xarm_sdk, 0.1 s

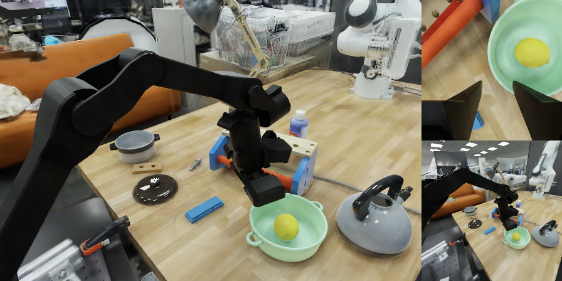R 476 -72 82, 15 -7 -99, -54 -84 -2, 44. Camera 96 -318 471, 63 61 -49, 68 -74 -5
arm.set_servo_cartesian([475.9, -72.2, 82.2, -178.9, -9.5, -32.8])
arm.set_gripper_position(432)

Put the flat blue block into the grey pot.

arm.set_servo_cartesian([456.9, -18.0, 81.1, -179.1, -12.7, -22.8])
arm.set_gripper_position(440)
